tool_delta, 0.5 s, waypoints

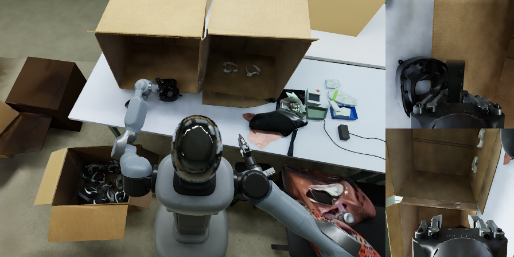R 267 1052 493, -28 4 96, 11 99 -1, 50. L -173 1139 927, 29 70 66, -4 -68 73, 21. Camera 1242, 1 89 46, 100 -1 0

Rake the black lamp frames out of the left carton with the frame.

R500500500500500500499 L513433421506495502479
